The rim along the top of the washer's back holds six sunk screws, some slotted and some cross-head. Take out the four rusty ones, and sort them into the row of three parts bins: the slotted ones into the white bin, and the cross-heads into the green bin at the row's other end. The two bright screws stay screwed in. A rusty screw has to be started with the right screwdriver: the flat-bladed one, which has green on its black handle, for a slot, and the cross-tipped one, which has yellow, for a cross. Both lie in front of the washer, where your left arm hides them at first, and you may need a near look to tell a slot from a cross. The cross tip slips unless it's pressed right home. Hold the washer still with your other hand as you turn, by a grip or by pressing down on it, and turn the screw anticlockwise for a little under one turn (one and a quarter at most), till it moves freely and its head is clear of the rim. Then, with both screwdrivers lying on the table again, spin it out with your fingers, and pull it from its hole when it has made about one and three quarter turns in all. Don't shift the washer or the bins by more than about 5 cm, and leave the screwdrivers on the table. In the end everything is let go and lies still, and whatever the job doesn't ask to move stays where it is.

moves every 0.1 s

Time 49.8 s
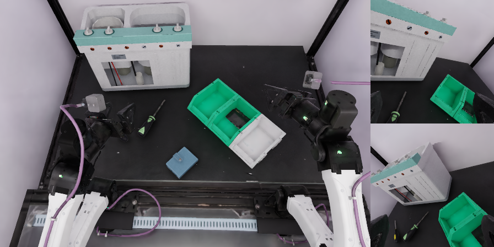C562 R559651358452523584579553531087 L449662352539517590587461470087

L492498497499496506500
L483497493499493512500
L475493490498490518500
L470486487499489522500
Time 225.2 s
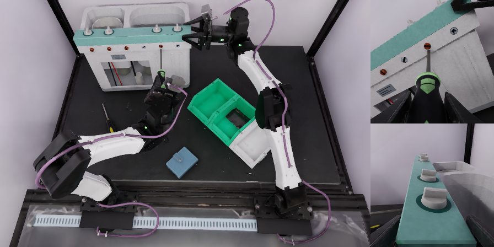C562 R493663428400497507507502600057 L476674386492505600584553505031

hold
L501497502
L502495504501500501490
L502496504
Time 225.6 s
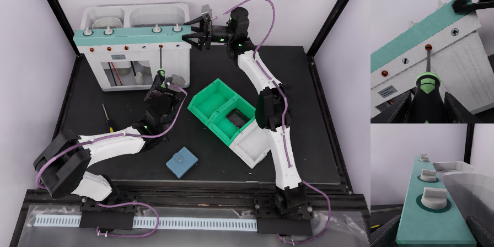C562 R493663428400497507507502600057 L476673386491504600584554505031

L503497503
hold
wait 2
L501500501
L501500502
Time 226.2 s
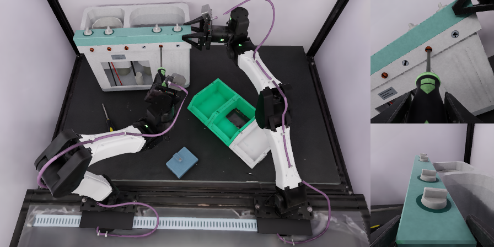C562 R493663428400497507507502600057 L476673387491504600584554505031

L502499505500499500490
L502499507
L502499506
L500499503
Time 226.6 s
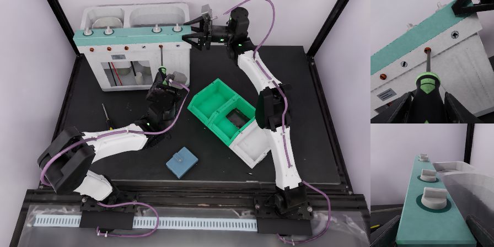C562 R493663428400497507507502600057 L476673388490504599584555506031

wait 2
L498499501500501496490
L496498501500503492490
L497498501501503471490
L497498501503504451490
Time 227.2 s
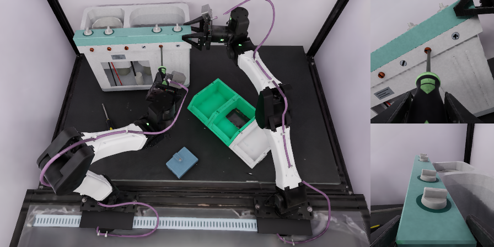C562 R493663428400497507507502600057 L476673388491504599589546506031

L497499501504504434490
L498499501505504425490
L497499501505504419490
L497499500505504415490
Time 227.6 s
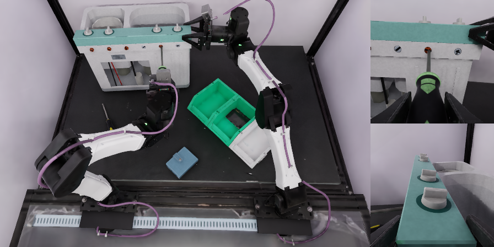C562 R493663428400497507507502600057 L476673388494504600599490506031

L497500500506504412490
L497500501506504410490
L497501501506503409490
L497501501506503408490
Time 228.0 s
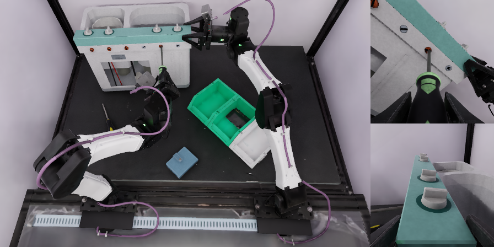C562 R493663428400497507507502600057 L477672388497502600568427504031

L497501501506503407490
L497502501506503407490
L497502501507503405490
L497502501507503405490
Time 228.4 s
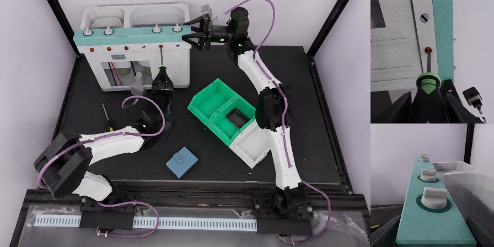C562 R493663428400497507507502600057 L476672388497499600504400499031

L498503501506503426490
L498503501504503445490
L498503496503503470490
L499503492502502489490
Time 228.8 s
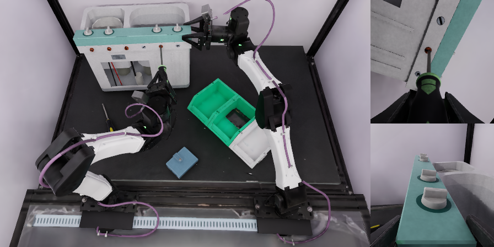C562 R493663428400497507507501600057 L476672388496497600464407496031

L499504490501502499490
L499504488501502503490
L497505486501501507490
L497506486500501509490
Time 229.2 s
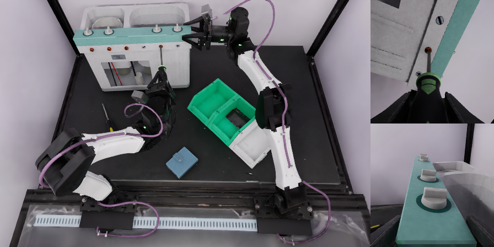C562 R493663428400497507507501600057 L476672388497497600468405496031

L498507486500501511490
L498507487498500528490
L498507487497500546490
L498506488496500561490
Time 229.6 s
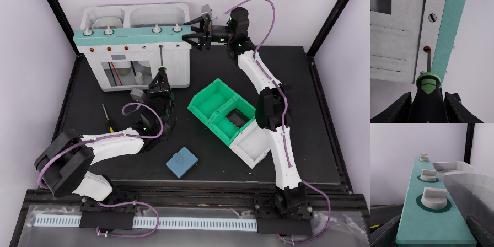C562 R493663428400497507507501600057 L476671387498496600491401496031

L497508491495499571490
L497513493493498577490
L498514495492498580490
L499513495492498581490
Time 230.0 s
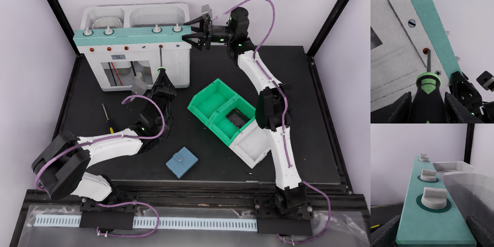C562 R493663428400497507507501600057 L476672386498499600553415500031

L499508495493498580490
L499504496494498579490
L498501496494498579490
L498501496494498579490
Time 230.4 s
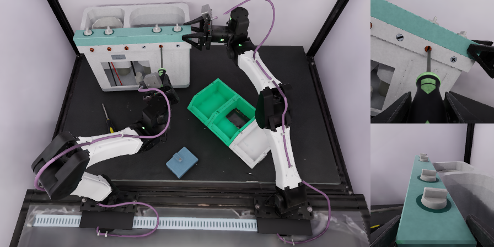C562 R493663428400497507507501600057 L476673386497502600596471504031

L498502496494497579490
L498503496494497579490
L498504496494497580490
L498505497494497580490
